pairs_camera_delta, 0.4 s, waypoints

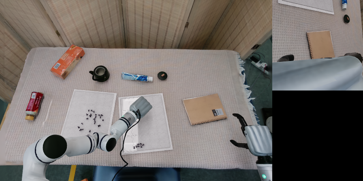R 413 161 666, -42 -11 90, 2 -99 -11, 103, tips -17 69 145, -20 159 147, -29 79 93, -42 84 75, -56 85 63. L 37 121 857, 18 50 84, 68 -68 26, 10, tips 5 99 111, 25 114 141, 24 81 82, 39 86 72, 57 83 68. Camera 875, -2 -42 -91

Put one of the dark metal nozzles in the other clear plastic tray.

L: position x=+21 y=+7 z=+18 rotation rx=+0.0 ry=-0.5 rz=+0.3 grip=-5 thumb thumb_x=+0 thumb_y=+0 thumb_z=+0 index index_x=+0 index_y=+0 index_z=+0
